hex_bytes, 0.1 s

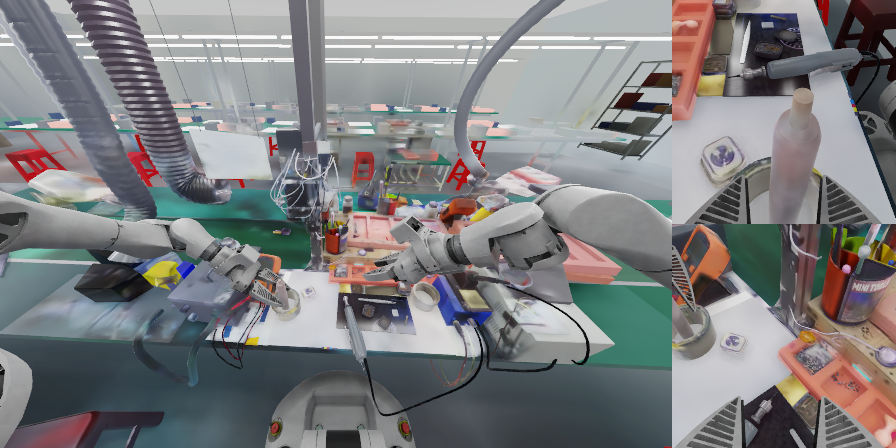R 112 434 353, -48 77 42, 66 -1 76, 52. L -173 569 354, 72 69 -11, -12 -3 -99, 51. Base. Camera 655, 1 61 80, 100 -1 0

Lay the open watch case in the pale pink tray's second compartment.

8008008008008008008DB8067FA8018008008008A4800800800
